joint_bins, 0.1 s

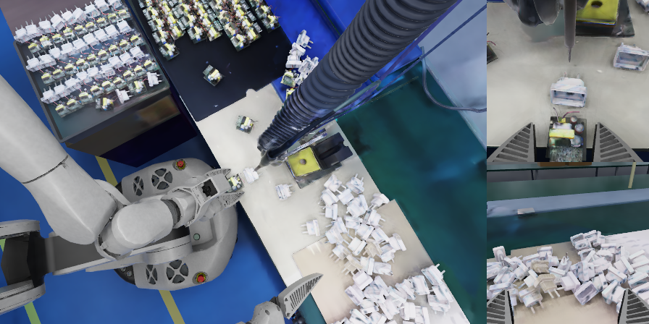R joints -68 1 0 -102 0 -54 -1, 511 -228 133, 90 -1 -44, -1 -100 0, 119. L joints -12 14 134 -95 -160 -26 55, 368 85 19, 53 18 -83, 32 -95 -1, 63. Base. Camera 387 35 710, 3 15 -99, 98 -21 0

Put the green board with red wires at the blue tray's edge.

128 128 128 128 128 128 128 252 126 128 128 124 128 126 129 135 128 128 128
